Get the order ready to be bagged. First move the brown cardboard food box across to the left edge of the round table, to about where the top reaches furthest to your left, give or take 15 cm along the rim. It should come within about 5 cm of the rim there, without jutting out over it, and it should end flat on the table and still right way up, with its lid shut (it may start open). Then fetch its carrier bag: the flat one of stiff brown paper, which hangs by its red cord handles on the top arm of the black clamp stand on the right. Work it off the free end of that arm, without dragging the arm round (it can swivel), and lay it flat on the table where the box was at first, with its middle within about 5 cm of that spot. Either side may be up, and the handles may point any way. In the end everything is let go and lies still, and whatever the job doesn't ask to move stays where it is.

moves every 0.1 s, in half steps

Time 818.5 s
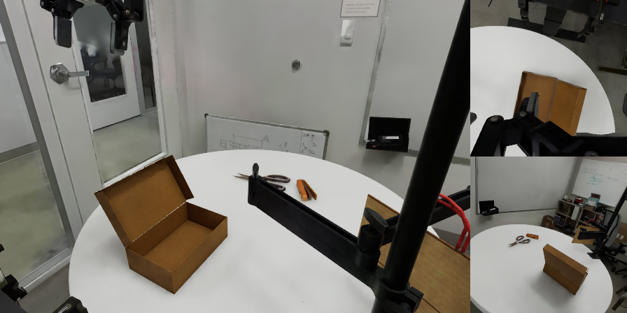C525 R449507353485597480405492532087e404401267

R499514506502502498500
R498528512504504498500
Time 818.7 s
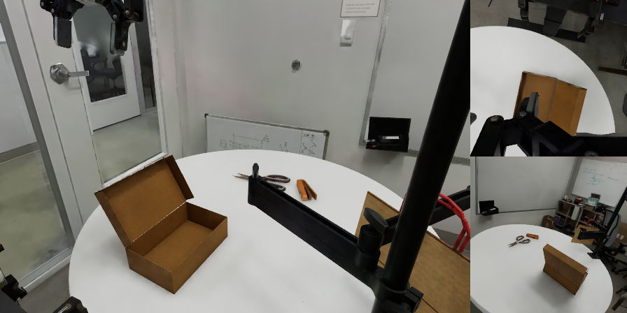C525 R449507353485597480405492532087e404401268

R494566529511508493500
R489598544515512488500
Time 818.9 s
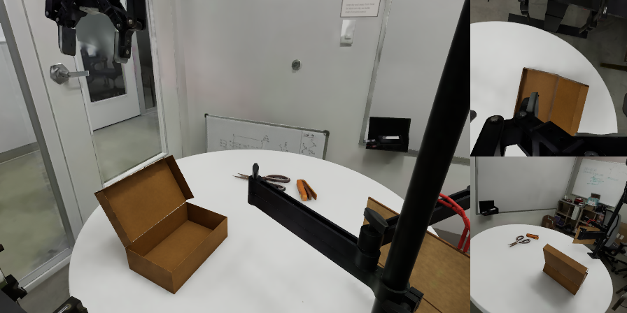C525 R450511355487598483406493533087e404401269

R483630557520516485500
R478646563522518485500
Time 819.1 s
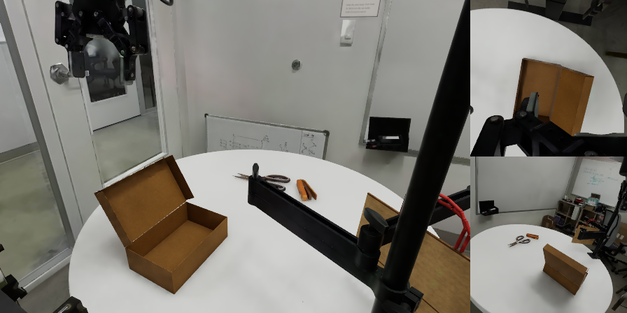C525 R449521359491599488407495535087e405400272

R476654568522520485500
R476656568522522485500
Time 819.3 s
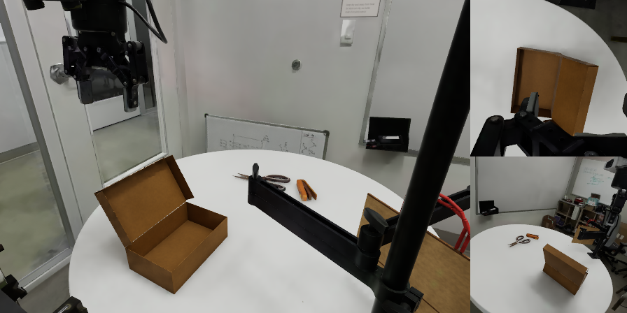C525 R448532363495600495408497539087e408401278

R479654569522522485500
R481654569524520485500
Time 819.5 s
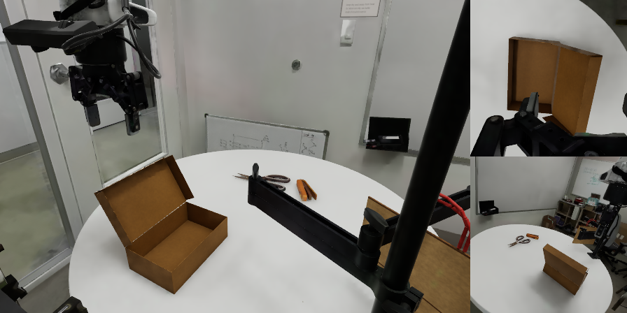C525 R446543368499600501410498544087e411402286

R484640565520518485500
R487628558518516486500
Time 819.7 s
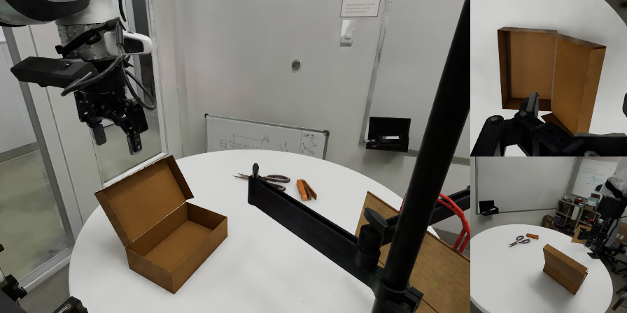C525 R445554372503600506412500547087e415405295

R490596546513512490500
R495568537509510493500
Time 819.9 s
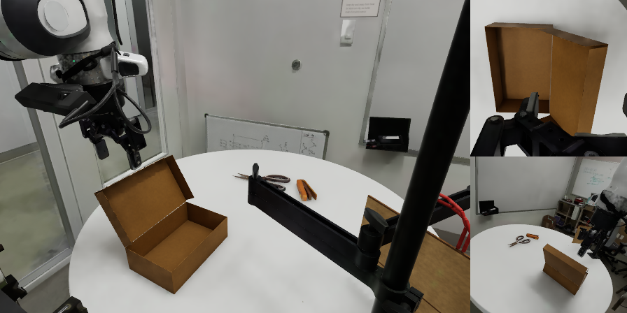C525 R443561374505599509413500550087e418408303

R502536528507506495500
R507512523506504497500
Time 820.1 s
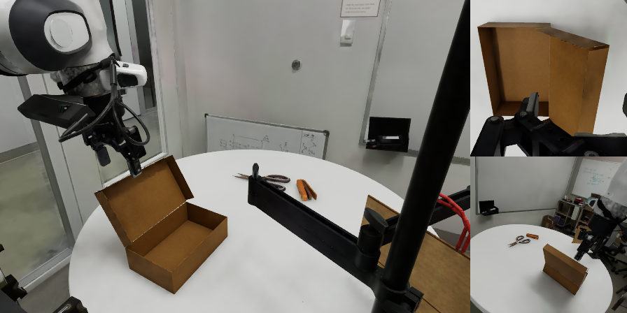C525 R443565375506599510414500551087e418410307

R508500517
R508496513
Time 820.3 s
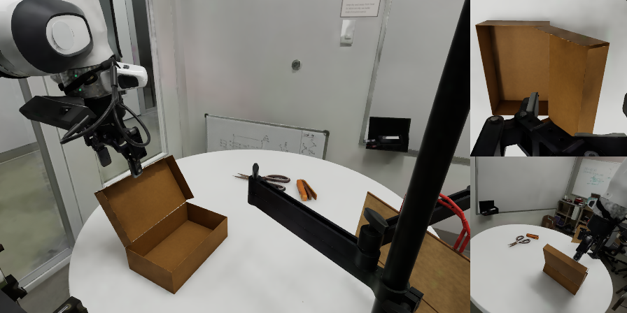C525 R443565376506599511414500551087e419410308

R505496511
R505496511
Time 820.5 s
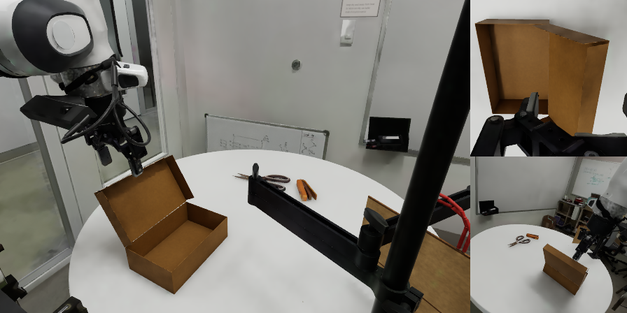C525 R443565377506599511414500551087e419410308

R505498509
R505500505
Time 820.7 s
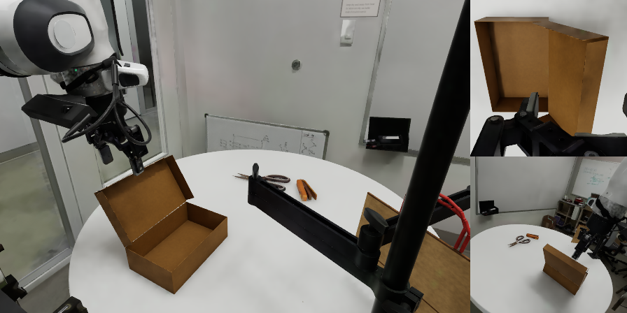C525 R444564377507599512414500552087e419410308

hold
hold
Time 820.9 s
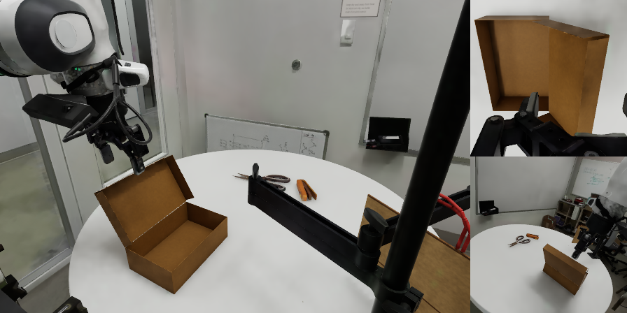C525 R444564377507599512414500552087e419410308

hold
hold
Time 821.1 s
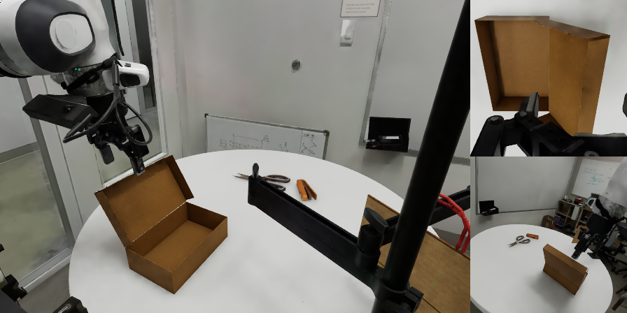C525 R444564377507599512414500552087e419410308

hold
hold
hold
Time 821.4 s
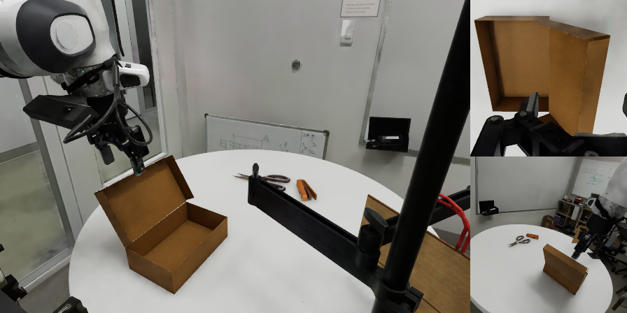C525 R444565377507599512414500552087e419410308

hold
hold
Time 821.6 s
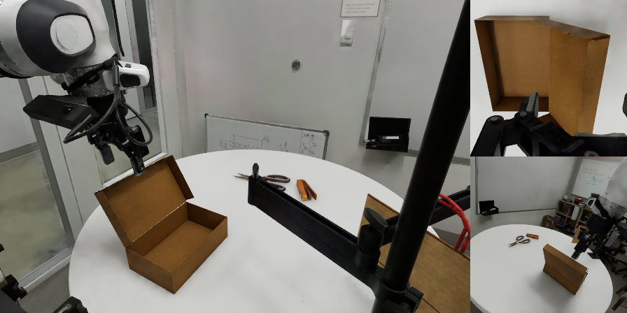C525 R444565377507599512414500552087e419410308

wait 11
R498516500
R498532500
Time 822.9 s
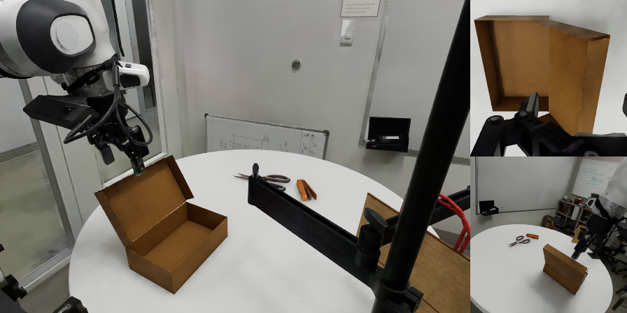C525 R444565378507599512414500552087e419411309

R498566502
R499594504
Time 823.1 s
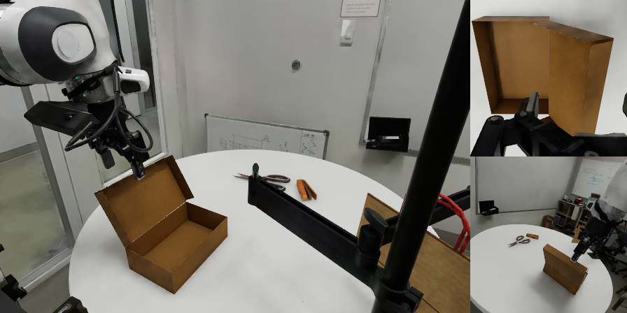C525 R444568377507599512414500551087e420413312

R516590496
R533578488
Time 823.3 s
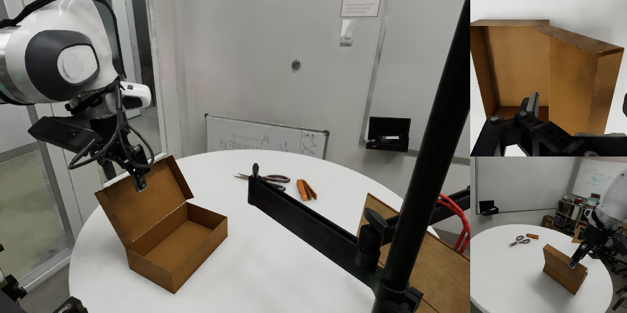C525 R444575376507599512414500552087e422416317

R561540472
R584508461
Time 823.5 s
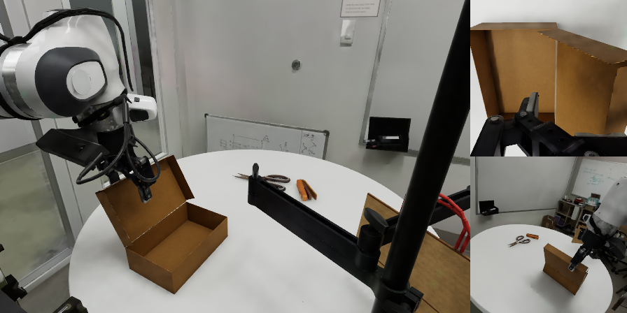C525 R448579375507599511415500552088e425419320

R601490451
R604484445
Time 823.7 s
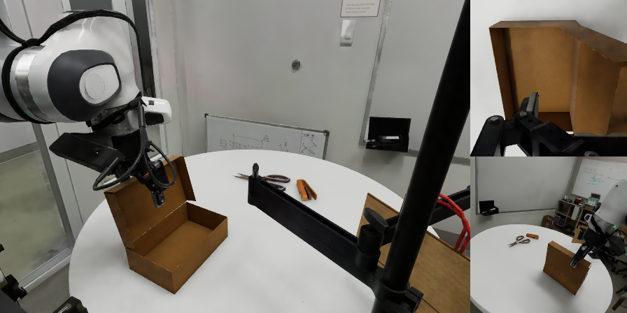C525 R456579371507599511415500553088e429419318

R598496443
R590510444
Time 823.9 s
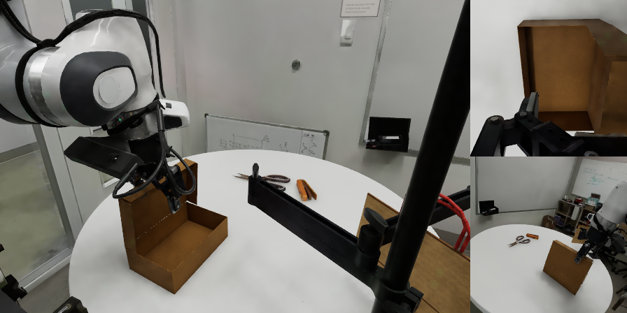C525 R464579366508599511415501553088e434420315

R579532452
R571554457
